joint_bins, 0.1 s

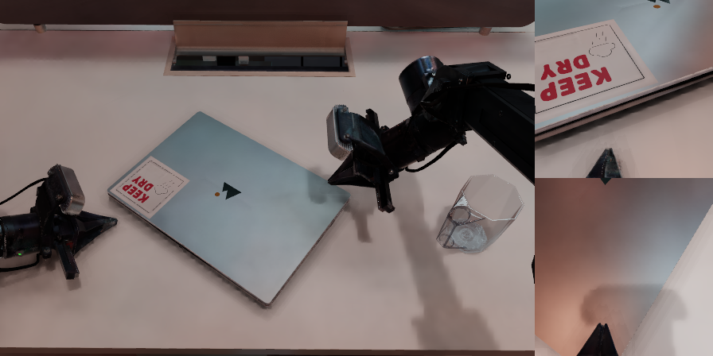R joints 7 141 122 -59 -44 -77, 490 -118 58, 4 70 -71, 100 -3 3, 0. L joints 11 124 62 8 57 51, 444 233 11, 45 -78 -44, -87 -50 0, 0. Camera 72 -10 603, 61 0 -79, -1 -100 0

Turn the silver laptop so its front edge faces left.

128 135 142 119 130 125 0 128 128 127 128 128 128 0
